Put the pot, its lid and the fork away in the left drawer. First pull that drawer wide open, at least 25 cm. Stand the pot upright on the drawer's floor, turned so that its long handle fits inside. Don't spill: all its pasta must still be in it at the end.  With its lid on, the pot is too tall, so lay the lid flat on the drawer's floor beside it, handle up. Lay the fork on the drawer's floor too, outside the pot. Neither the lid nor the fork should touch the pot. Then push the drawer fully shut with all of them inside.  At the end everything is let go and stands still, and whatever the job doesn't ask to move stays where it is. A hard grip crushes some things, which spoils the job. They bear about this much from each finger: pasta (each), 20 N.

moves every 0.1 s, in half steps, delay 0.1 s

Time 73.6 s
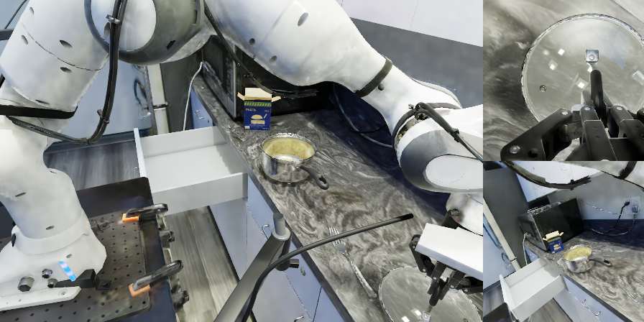C532 R589614331500600501424499565013e480508359

R504492496
R504500496
R504504498
R504506500
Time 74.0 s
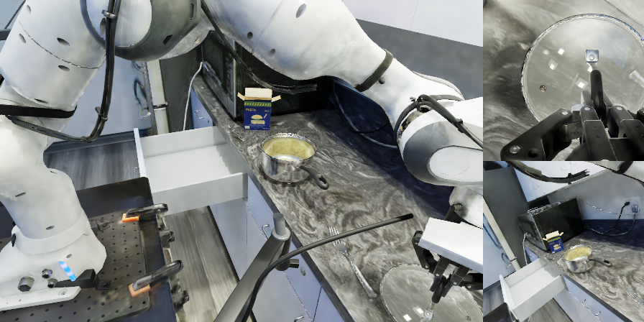C532 R589613331500600501424499565013e480507359

R504506500
R504506500
R504506498
R504506498
R504506498
R504504500
R506502499
R504500500
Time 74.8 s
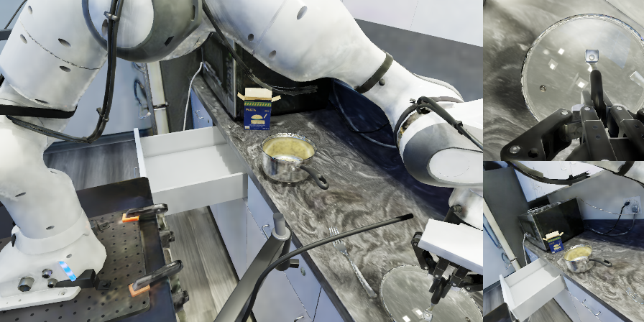C532 R589613330500600500424499565013e480508359

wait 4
R495490507
R491480511500498500490
R473466529500496500490
R455452545500492500490
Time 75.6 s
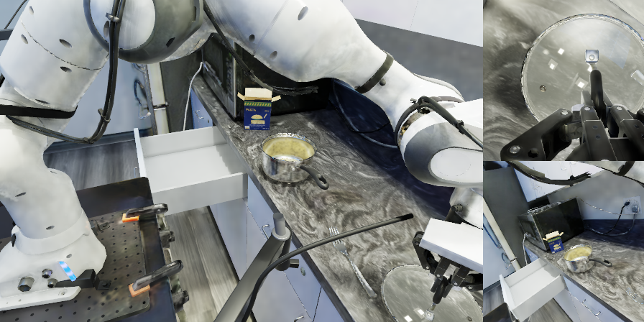C532 R590613331500600500424500565013e479507360

R431450562500490500490
R411454571500490502490
R400466574502492500490
R396476574502492500490
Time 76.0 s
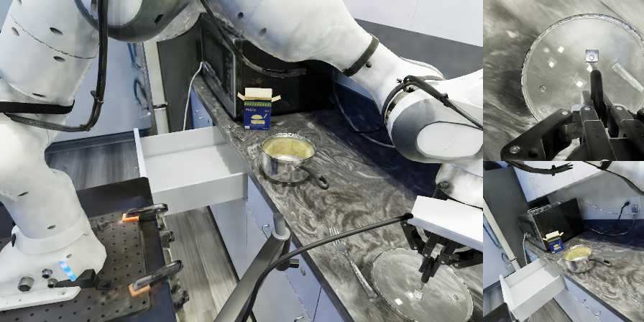C532 R584607340499600500421499561013e474500363

R393484571502492498490
R393488571502490498490
R394488573502490496490
R394488573502490496490
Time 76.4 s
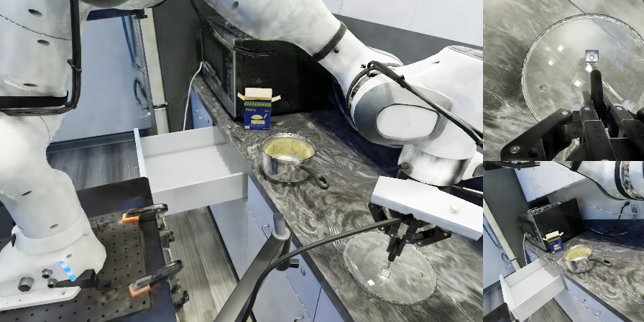C532 R573607349498600500418499558013e466492367

R396486574502490496490
R396484576502490496490
R398484574502490496490
R398484574502490496490
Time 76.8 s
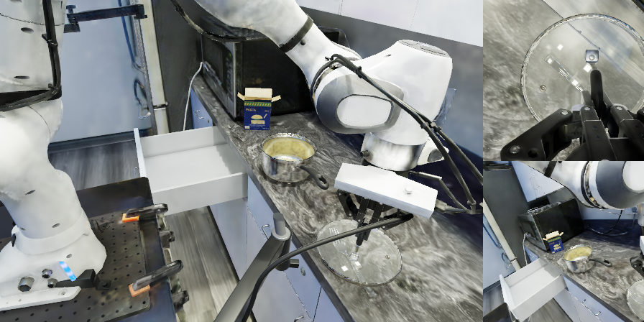C532 R562607360498600499416498554013e458485369

R400484574502490496490
R402484572502492496490
R402484572501492494490
R404484571501490494490
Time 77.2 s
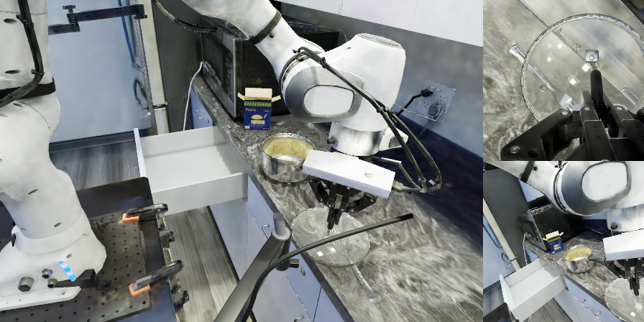C532 R550607370497600499414498551013e450480370

R404484571501490494490
R406484571501490494490
R407484571501490494490
R409486571503490494490
